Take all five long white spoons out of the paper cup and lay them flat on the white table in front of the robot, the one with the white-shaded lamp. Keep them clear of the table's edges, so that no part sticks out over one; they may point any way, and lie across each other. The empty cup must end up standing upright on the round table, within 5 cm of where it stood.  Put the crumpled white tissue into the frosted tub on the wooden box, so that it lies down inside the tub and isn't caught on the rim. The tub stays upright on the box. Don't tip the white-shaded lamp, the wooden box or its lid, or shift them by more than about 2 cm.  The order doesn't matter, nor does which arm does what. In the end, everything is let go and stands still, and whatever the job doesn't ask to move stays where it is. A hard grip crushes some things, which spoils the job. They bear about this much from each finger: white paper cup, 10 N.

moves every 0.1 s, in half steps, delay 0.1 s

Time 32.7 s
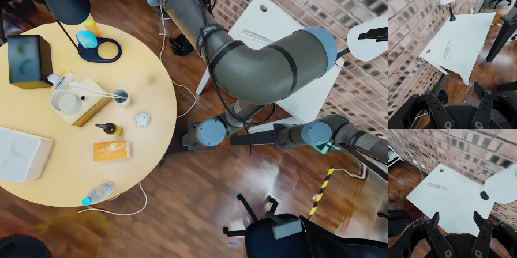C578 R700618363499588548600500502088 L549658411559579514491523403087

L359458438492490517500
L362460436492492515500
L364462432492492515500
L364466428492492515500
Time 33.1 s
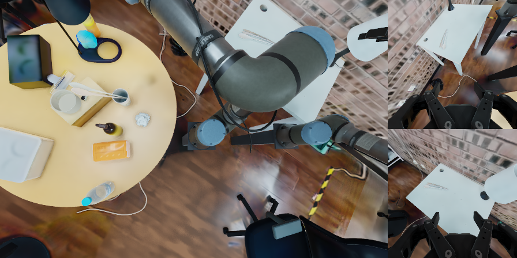C578 R700618363499588548600500502088 L524651400550586513495517402087

L365470424492490517500
L365472420492490517500
L370476417492490517500
L370478415492492517500
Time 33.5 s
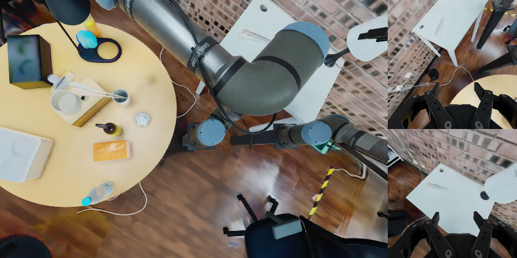C578 R700618363499588548600500502088 L499646386540591511499512401087

L372482411492492517500
L372484409492492515500
L375488405492490515500
L375492405492490515500
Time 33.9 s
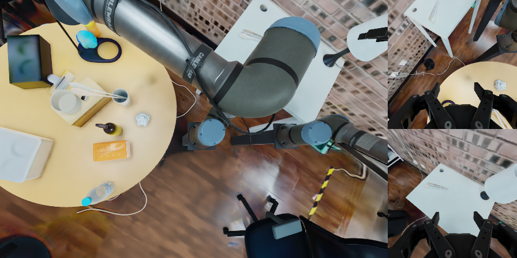C578 R700618363499588548600500502088 L473643368529595508504507400087

L377496401492490517500
L379496402492492515500
L379498398492492515500
L379498400492492515500
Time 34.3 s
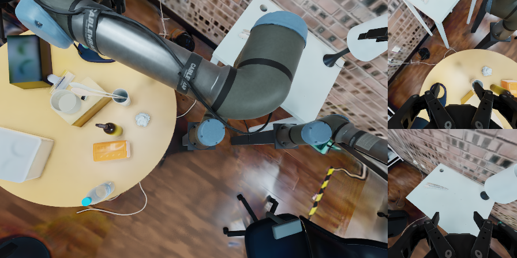C578 R700618363499588548600500502088 L451643350520598504509502400087

L379498398490490517500
L379498400490490515500
L381498400492492515500
L381498400492492515500
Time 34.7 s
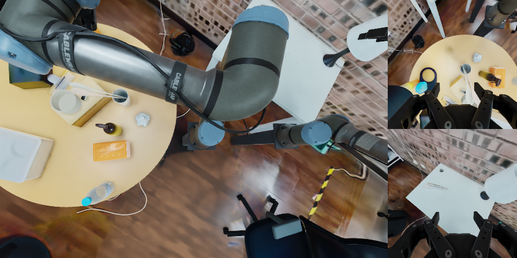C578 R700618363499588548600500502088 L429643331510600499515498401087

L396498413493492513500
L409498425493492511500
L441498450497496508500
L459498466497498506500
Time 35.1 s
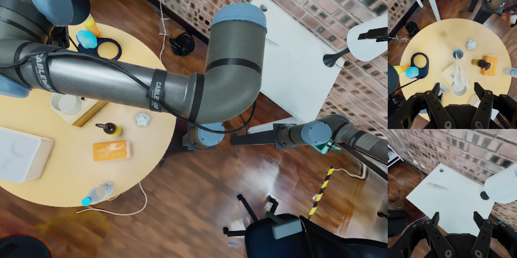C578 R700618363499588548600500502088 L412643317502600496520495402087

L483498486
L493498493
hold
hold
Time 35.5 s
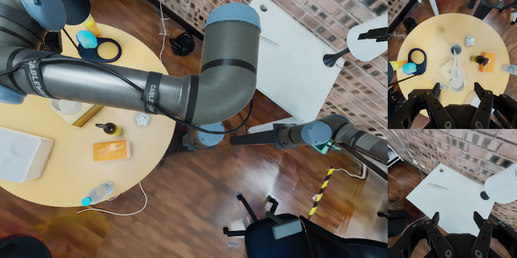C578 R700618363499588548600500502088 L410643315502600495520495402087

L498500498504506500500
L498504496508510501500
L497516492518526500500
L495524487526536501500
L492534481536554502500
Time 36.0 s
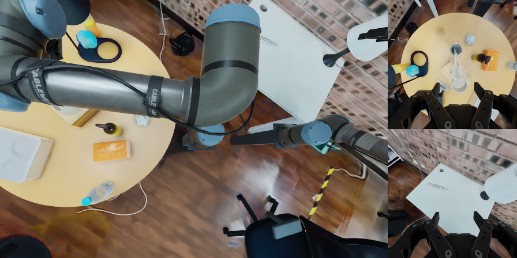C578 R700618363499588548600500502088 L410645314501600502510502401087

L490538477542560500500
L490542475544566500500
L490544475546566501500
L492546477544566500500
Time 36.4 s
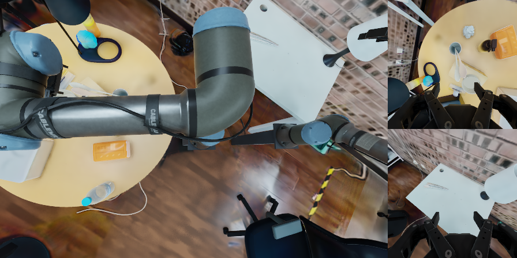C578 R700618363499588548600500502088 L408653310508595529468530410087

L492546475546566501500
L496550483540560500500
L499556490538556500500
L507560511524536500500
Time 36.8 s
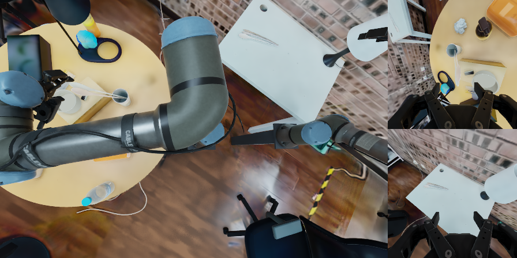C578 R700618363499588548600500502088 L407662307523585548439551440087

L512560523514520499500
L519560534
L521558536
L517546530
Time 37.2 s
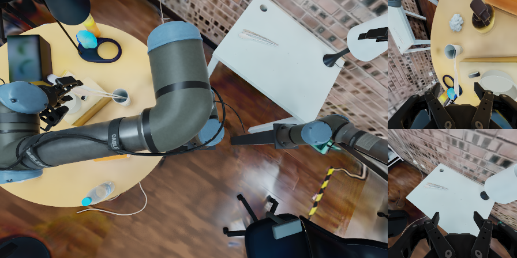C578 R700618363499588548600500502088 L410673311528582550434554448087

L512532523
L505514511
L503506506
hold
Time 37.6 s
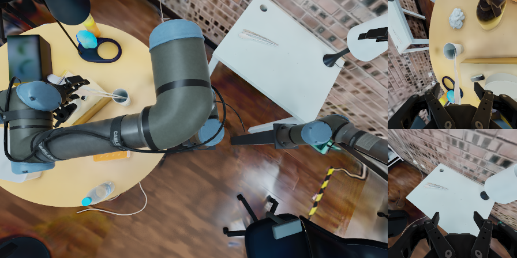C578 R700618363499588548600500502088 L411677314528582550434554448087

hold
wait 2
L500500500500500500460
L500500500500500500460
L500500500500500500460
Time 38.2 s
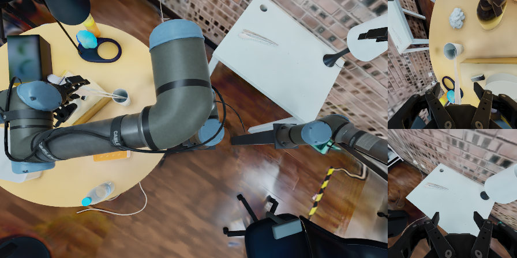C578 R700618363499588548600500502088 L411677314528582550434554448069

L500500500500500500460
L500500500500500500460
L500500500500500500460
L500500500500500500471
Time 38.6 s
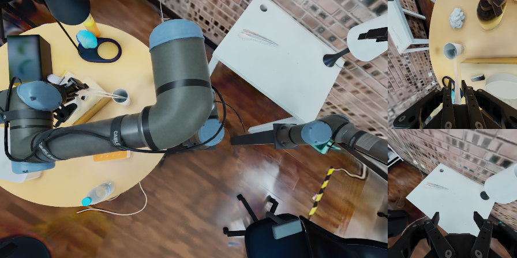C578 R700618363499588548600500502088 L411677314528582550434554448013

L500500500500500500486
L500500500500500500495
hold
hold
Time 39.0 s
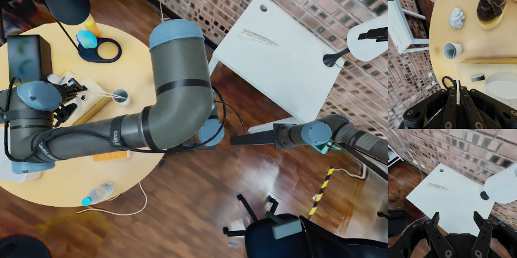C578 R700618363499588548600500502088 L411677314528582550434554448004

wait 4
L496488500
L492476499
L484444498
L478426498
L478400498
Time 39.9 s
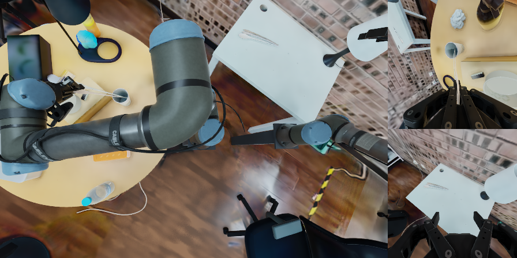C578 R700618363499588548600500502088 L410671314528582550434555448003

L480390498
L484388498
L486394499
L492424499
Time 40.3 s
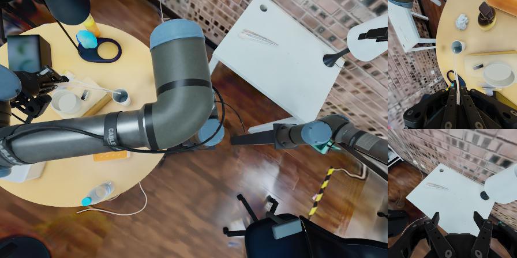C578 R700618363499588548600500502088 L406650314528582550434554448003

L494450499
L496480500
L496492500
hold
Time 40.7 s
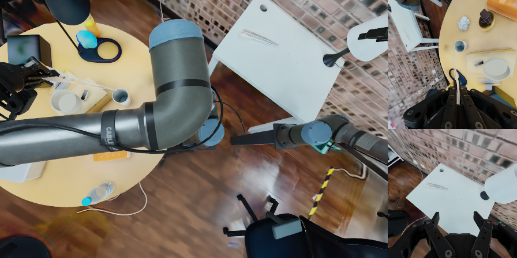C578 R700618363499588548600500502088 L405643313528582550434554448003

hold
L507502509
L517502516498498498496
L543504536494498495496
L561502550493498493496
L589506573491500489496
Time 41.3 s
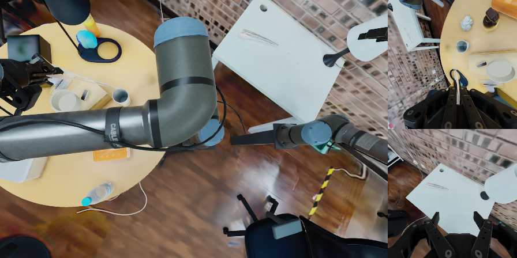C578 R700618363499588548600500502088 L412644319530582549436555446003

L602506584491498487496
L615508596489498487496
L615508596489496487496
L617508598489498487496
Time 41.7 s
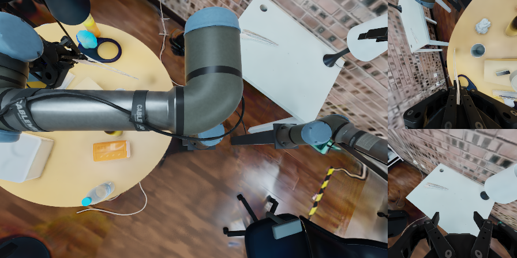C578 R700618363499588548600500502088 L431645335536582544441556442003

L615508596489498487496
L615508598489498487496
L615508596489498487496
L617508596489498485496
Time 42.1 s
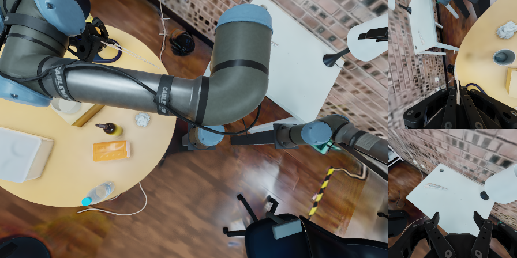C578 R700618363499588548600500502088 L452647353542582539447557437003

L619510594489498485496
L622512592487496485496
L622514588487496487496
L624516583489498487496
